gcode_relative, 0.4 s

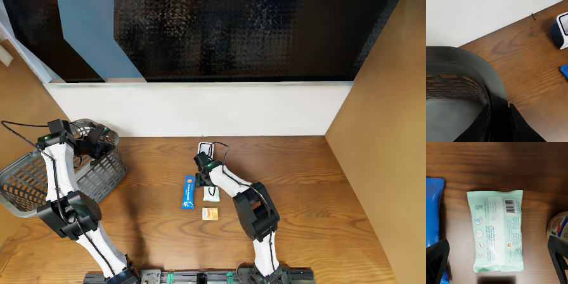R 387 -48 83, 32 -1 -95, 1 -100 1, 97. L 458 390 286, 60 -38 -71, -52 -85 1, 17. Camera -49 -47 916, 64 -1 -77, -2 -100 0

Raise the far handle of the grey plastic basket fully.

T1 G91 G1 X0.0 Y0.0 Z0.0 A0.0 B0.0 C0.0 S97.4
T2 G91 G1 X1.9 Y1.2 Z0.6 A-0.1 B-0.2 C0.4 S10.6
